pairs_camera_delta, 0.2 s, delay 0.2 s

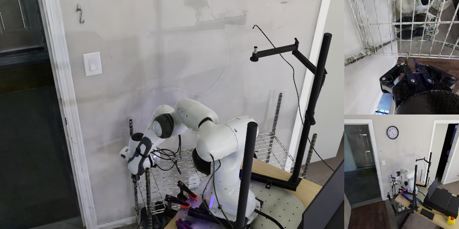R -212 356 2365, -13 71 69, 28 69 -66, 24. Camera 1397, 0 -79 -61

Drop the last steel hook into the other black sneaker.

position x=+6 y=+5 z=+11 rotation rx=+0.1 ry=-0.8 rz=+0.0 grip=+1
